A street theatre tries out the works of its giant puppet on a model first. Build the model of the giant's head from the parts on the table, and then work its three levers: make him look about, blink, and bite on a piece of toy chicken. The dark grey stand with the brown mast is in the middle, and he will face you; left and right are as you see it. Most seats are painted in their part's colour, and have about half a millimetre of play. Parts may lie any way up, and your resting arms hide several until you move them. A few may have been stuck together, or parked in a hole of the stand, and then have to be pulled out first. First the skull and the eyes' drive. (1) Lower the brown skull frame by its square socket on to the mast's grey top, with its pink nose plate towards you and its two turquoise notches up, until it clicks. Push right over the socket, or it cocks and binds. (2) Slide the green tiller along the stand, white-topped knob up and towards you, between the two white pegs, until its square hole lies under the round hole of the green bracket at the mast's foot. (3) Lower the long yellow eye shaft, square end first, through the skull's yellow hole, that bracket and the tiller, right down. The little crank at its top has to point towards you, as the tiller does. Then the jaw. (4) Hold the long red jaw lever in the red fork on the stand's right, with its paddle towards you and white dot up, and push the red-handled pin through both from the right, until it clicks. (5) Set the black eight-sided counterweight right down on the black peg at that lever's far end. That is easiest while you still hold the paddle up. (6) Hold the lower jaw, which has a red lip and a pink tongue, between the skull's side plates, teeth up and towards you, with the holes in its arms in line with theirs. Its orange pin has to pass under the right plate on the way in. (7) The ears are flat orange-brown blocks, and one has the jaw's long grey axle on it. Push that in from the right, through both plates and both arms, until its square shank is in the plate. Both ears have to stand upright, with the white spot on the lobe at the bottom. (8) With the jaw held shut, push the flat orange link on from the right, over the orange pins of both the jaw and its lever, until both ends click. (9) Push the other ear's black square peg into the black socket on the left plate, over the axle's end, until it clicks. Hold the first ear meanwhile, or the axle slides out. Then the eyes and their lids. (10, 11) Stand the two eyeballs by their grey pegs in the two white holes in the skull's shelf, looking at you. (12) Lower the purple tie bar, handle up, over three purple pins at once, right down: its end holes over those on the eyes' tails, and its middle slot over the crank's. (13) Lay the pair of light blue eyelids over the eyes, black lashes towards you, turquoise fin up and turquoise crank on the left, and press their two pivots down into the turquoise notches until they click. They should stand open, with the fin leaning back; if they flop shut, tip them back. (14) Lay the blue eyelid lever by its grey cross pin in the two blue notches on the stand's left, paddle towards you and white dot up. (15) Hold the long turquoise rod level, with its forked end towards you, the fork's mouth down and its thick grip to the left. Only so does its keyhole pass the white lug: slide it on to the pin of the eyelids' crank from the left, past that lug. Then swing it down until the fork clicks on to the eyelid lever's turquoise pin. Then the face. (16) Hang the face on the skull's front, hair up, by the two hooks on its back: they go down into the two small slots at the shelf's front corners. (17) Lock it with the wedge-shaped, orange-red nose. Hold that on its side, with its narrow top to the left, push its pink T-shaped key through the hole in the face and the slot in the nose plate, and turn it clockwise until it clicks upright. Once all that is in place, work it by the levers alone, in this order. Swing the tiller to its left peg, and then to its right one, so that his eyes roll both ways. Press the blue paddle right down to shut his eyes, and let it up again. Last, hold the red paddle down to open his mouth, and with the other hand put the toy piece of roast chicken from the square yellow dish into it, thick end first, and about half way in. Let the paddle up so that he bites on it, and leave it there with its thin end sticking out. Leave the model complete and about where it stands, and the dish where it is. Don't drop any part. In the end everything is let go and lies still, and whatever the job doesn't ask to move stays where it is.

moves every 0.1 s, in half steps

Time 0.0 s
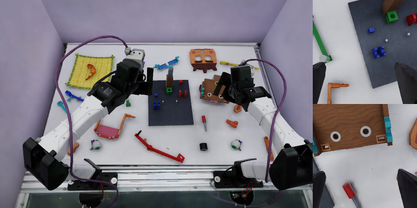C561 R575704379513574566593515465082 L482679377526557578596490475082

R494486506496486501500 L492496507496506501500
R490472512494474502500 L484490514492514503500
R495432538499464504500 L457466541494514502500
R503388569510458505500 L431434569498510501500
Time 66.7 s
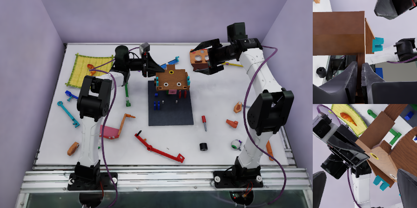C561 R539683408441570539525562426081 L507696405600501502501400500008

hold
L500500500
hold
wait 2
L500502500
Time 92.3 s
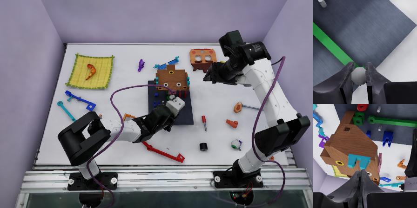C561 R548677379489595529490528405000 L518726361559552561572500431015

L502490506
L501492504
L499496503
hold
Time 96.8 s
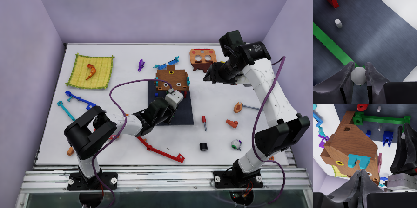C561 R548677379489595529490528405000 L519726370561548563572500430015

L495506498
L496504499
hold
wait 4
L499502498498500501518
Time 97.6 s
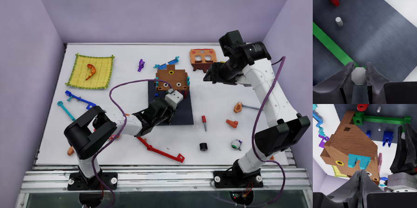C561 R548677379489595529490528405000 L518727370561549563572500430015

L499502498498500501518
L499502498498500501517
hold
hold
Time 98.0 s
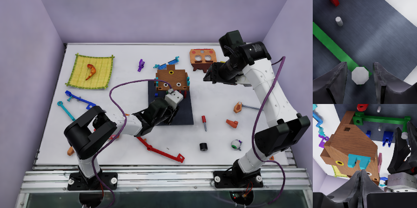C561 R548677379489595529490528405000 L518727370561549563572500430032

hold
hold
hold
hold
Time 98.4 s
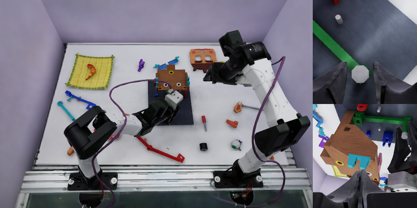C561 R548677379489595529490529405000 L518727370561549562572500430032

hold
hold
L503496501
L503496501
hold
hold
hold
hold
L503496501
L503496501
L503496501
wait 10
R508506533509502497528 L484492485499500503500
R515510567516504492528 L467488467
R532530607523510487524 L454472449494496496500
R548550640523514481500 L443462431490492489500
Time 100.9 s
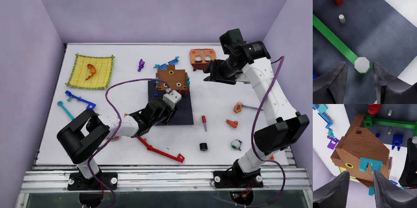C561 R549678386492593535489534407027 L515722368561547563572499431032

R563570658524518479500 L436470446475476473500
R573578663523518475500 L431482467462460460500
R582574658527518473500 L424492489451444447500
R588576651527518473500 L413496501442434438500
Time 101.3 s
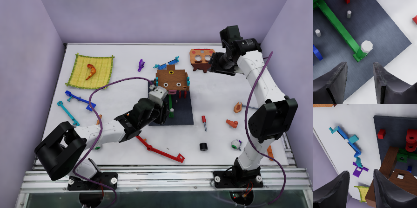C561 R559689407504590543484543411027 L507712365560542568579474445032

R596576644526520472500 L410492505440430428500
R604582637524520472500 L413484506442430421500
R614590627521522469500 L414486503444430416500
R621594618519522470500 L415488501446432413500
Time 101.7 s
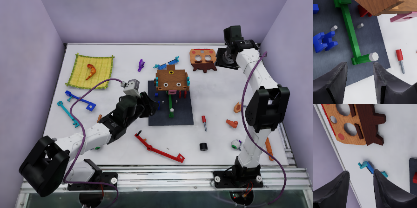C561 R573700425519584550480554418027 L494704368551536578573435482032

R626600603514522469500 L416490498450436414500
R628606590513522470500 L415490499457440416500
R622604573510522473500 L419496499462444422500
R615598559508520474500 L423502498465450427500
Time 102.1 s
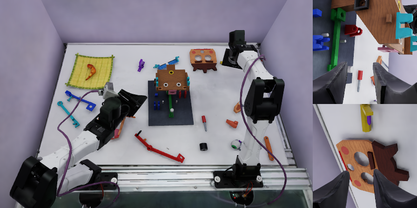C561 R590714438533579551477560423027 L482696370541529586541409511032

R593580539505516479500 L439514496472462444500
R573568525502512482500 L451524494476470458500
R547548513502508487500 L472536493481482477500
R530536506500504489500 L484542491483490489500
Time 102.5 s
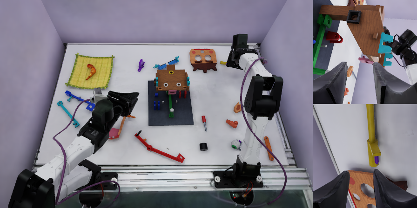C561 R599720442541575552477563426027 L476692370536526590518404521032

R520532501499504492500 L489544493486494497500
R516532498495502493500 L489546493488496502500
R515534495495502493500 L489544493491496503500
R515534495494502494500 L491544493491496503500
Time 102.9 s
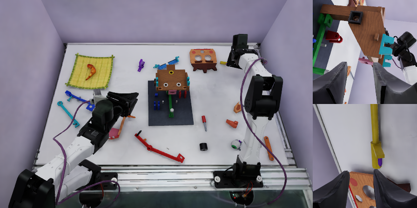C561 R599720443542574553477564427027 L476693370536527590515404523032

R513534493494502496500 L494538494491498503500
R511524496495502498500 L495522498
R508512497 L496508501
R504498501 L498506501
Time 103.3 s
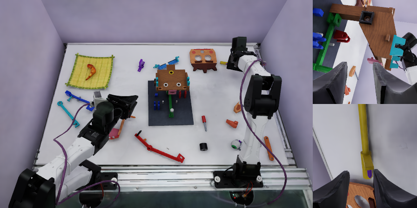C561 R601725442543575550478562425027 L475697369535530589516405526032

R501494502 L498506501
R498494501
R498494501
R498494501
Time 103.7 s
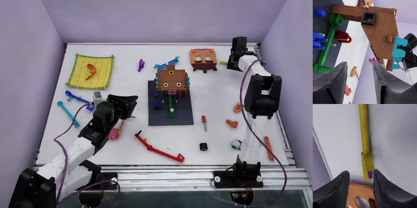C561 R601725442544575550478563425027 L475698369534531589516405527032

R498494501
R498494501
R498494501
R498494501
R498496501
R498496501
R498496501
R498496501
R498496501
R498496501
R498496501
R502494495489486483540
R505492490480472467540
R506482487468456448540
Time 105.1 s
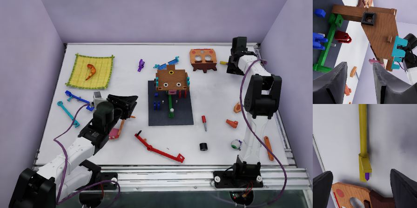C561 R602725441545574549486560421067 L475698369534531589516405527032

R505472485462446435516
R506458487457440428512
R502448489453438423500
R500438489454440425500
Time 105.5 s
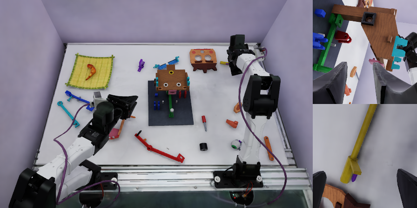C561 R603722439553569549525543413081 L475698369534531589516405527032

R504436488455446427500
R505440485457454435500
R508440487459460440500
R507446489468470452500
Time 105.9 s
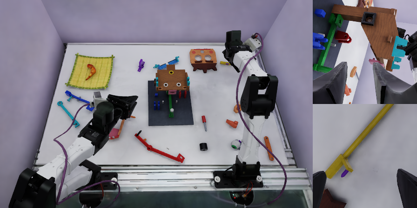C561 R603716438560562551554515417081 L475698369534531589516405527032

R506452492476476462500
R504468492485486476500
R502478493490492484500
R499478496497496491500
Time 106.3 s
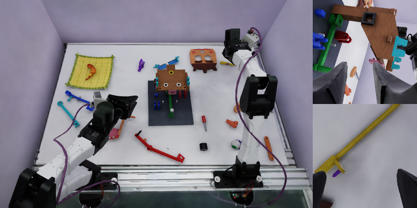C561 R604714437563559550561502421081 L475698369534531589516405527032

R497478499500498494500
R497478499
R496478499
R496480499
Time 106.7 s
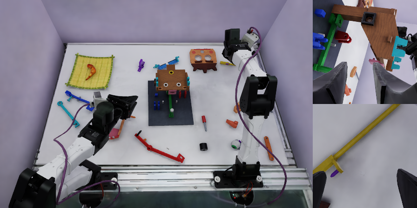C561 R604714437563559550562500421081 L475698369534531589516405527032

R496480501
R498482501
R501482502
R503484501
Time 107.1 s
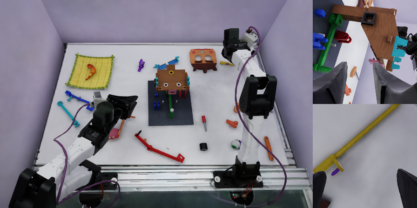C561 R603713437564558550562500422081 L475698369534531589516405527032

R503488501
R501494502
hold
hold
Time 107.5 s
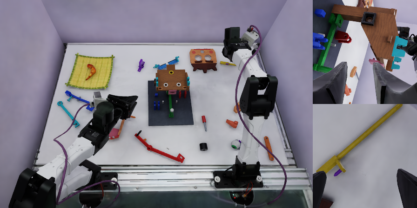C561 R603711437564558551562501422081 L475698369534531589516405527032

R502506499
R502506499
R502506499
R500506500
R500506500
R500506500
R500506500
R500506500
R498506501
R498506501
R502508523501482502460
R507510544505464502460
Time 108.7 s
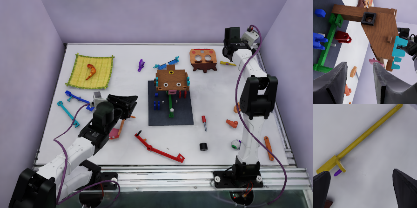C561 R603711438563557553564501423057 L475698369534531589516405527032

R537528550504444501460
R572548546505434496480
R607562519502430489484
R622552503507430485493
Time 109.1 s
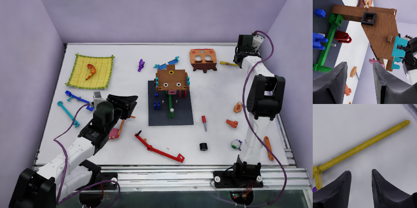C561 R616723439549561562580497439023 L475698369534531589516405527032

R606530494514432480500
R585508493519434476500
R552488503522444479500
R530480506523454481500
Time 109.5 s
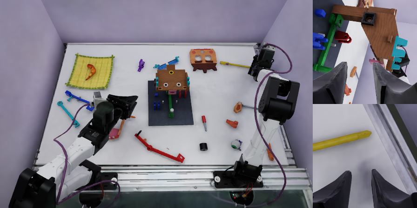C561 R633731433538559571590492458023 L475698369534531589516405527032

R505472515521466486500
R493472517518474491500
R489472517515482495500
R490474514514486497500
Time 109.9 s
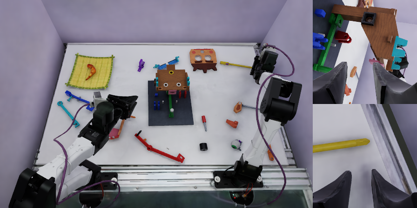C561 R634730434535554576593489465023 L475698369534531589516405527032

R493480509510490499500
R494482506508490499500
R495486504508492499500
R497488503506496500500
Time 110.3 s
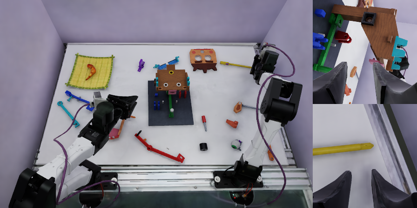C561 R633728435532551580595490469023 L475698369534531589516405527032

R501496502
hold
hold
R501504497
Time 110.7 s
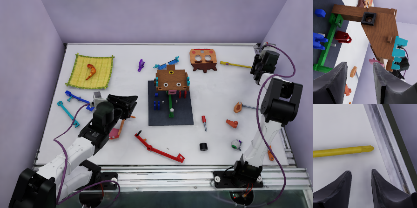C561 R633727435531550581595490470023 L475698369534531589516405527032

R501504497
R501504497
R501504497
R501504497
R499504498
R499504498
R499504498
R499504498
R499504498
R499504498
R499504498
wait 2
R503512509
R509520520
R513526531
R516530539
R513532531
R511532526
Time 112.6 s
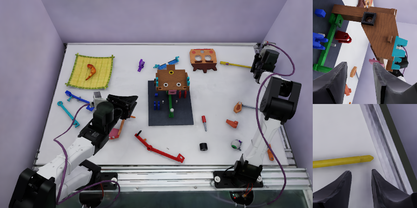C561 R635729439531549581595490469023 L475698369534531589516405527032

R509528524
R510524528
R509524524
R507526521
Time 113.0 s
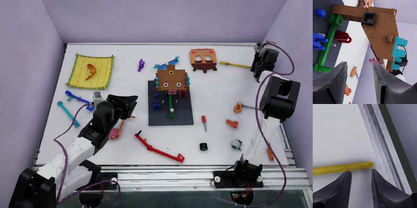C561 R636730441532549581595490469023 L475698369534531589516405527032

R508526523
R509526524
R509524520
R507526514
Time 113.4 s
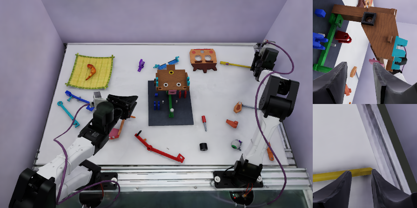C561 R636731443532549581595490469023 L475698369534531589516405527032

R504524511
R504520511
R504518511
R504518511
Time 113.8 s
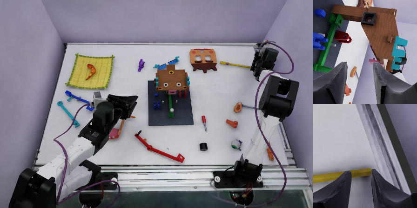C561 R637731443532549581595490469023 L475698369534531589516405527032

R503518508
R501514502
R500506500
hold
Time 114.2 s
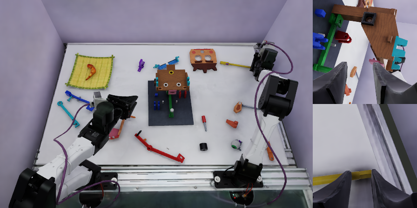C561 R637734444531550580595490469023 L475698369534531589516405527032

hold
R500498500500500500477
R500500500500500500477
R500500500500500500486
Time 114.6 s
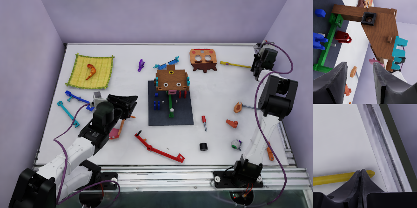C561 R637733444531551580595490469000 L475698369534531589516405527032

hold
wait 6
R500500500500500500523
R500498500500500500523
R500498500500500500520
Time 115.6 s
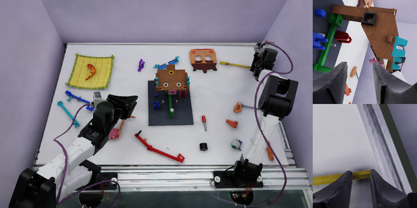C561 R637733444531551580595490469021 L475698369534531589516405527032

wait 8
R498494494
R494486489
R487478471
R481470452
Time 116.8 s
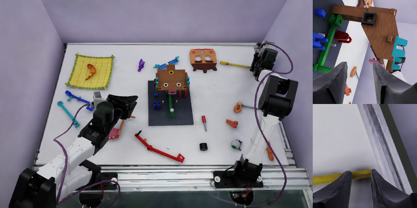C561 R636734443531551580595490469022 L475698369534531589516405527032

R467468431494500506500
R457462428493500509500
R440428456496496512540
R419406476499492515540
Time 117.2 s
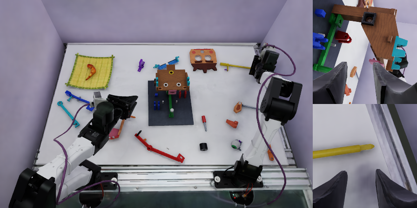C561 R633729434530556577595491469046 L475698369534531589516405527032

R409398488500490517540
R397396492500488517521
R413406495501490515517
R434418494502494512507
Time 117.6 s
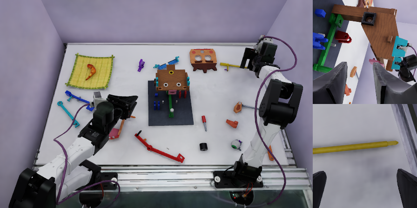C561 R621718434522558578597496475080 L475698369534531589516405527032

R461442491503498509500
R473462490502500506500
R482472492
R483470495
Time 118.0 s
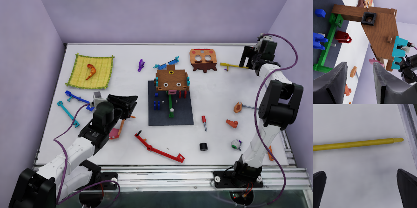C561 R619716434521560577597498475081 L475698369534531589516405527032

R484466497505500502500
R485466499507500502500
R485466501507500502500
R490472501507500502500
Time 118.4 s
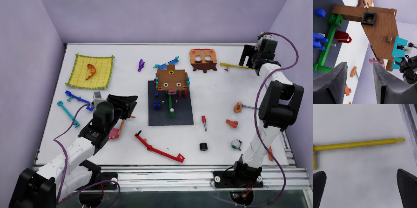C561 R618712433521558579597499475081 L475698369534531589516405527032

R494488500
hold
R502512499
R502512499
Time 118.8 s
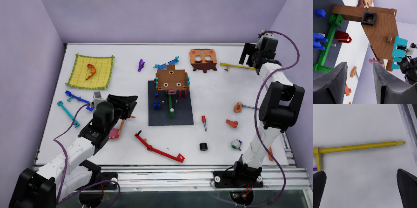C561 R617710434521557580597500475081 L475698369534531589516405527032

R502512499
R502512499
R502512499
R502512499
R502512499
R502512499
R502512499
R500512500
R500510500
R500512500
R502510499
R502510499
R500508500
R500506500
hold
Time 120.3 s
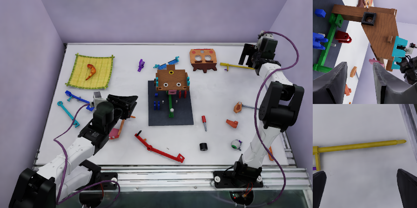C561 R617712433520558579597500475081 L475698369534531589516405527032

hold
hold
hold
R490488527521496499460
R484474555542494500460
